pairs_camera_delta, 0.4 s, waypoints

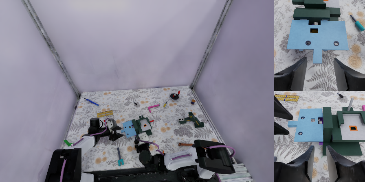R 5 299 758, -35 -57 74, 93 -28 23, 24. L -111 282 828, 90 -5 43, 35 65 -68, 50. Camera 879, -2 -70 -72

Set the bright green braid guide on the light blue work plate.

R: position x=+0 y=+0 z=+0 rotation rx=+0.0 ry=-0.1 rz=+0.1 grip=-1 | L: position x=-64 y=-8 z=+2 rotation rx=-2.9 ry=-7.6 rz=+1.7 grip=-1
